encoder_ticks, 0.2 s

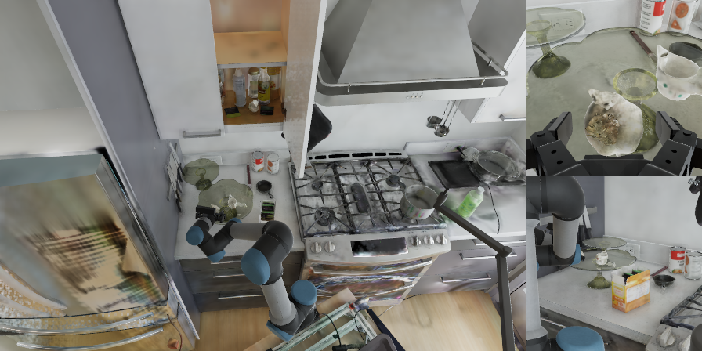R joints -157 -73 114 -169 -140 45, 568 183 139, 67 -55 -50, -64 -77 0, 76. Camera -434 442 1503, 59 -32 -74, -48 -88 0
264,1214,3350,120,454,2555,76

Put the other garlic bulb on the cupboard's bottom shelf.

261,1222,3350,106,451,2546,36
